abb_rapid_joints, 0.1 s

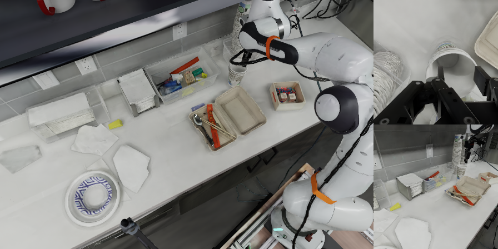R joints -56 28 35 -91 -18 116 -43, 603 -314 187, 2 -2 -100, -43 90 -2, 45. Camera 173 421 1119, 34 -30 -89, -65 -76 1
MoveAbsJ [-56.2,27.7,35.0,-91.5,-17.9,115.6,-42.8], vmax, fine, tool0;
g_MoveTo 44.7;

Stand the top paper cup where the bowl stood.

MoveAbsJ [-53.6,31.6,34.1,-85.7,-18.6,112.1,-40.7], vmax, fine, tool0;
g_MoveTo 44.1;
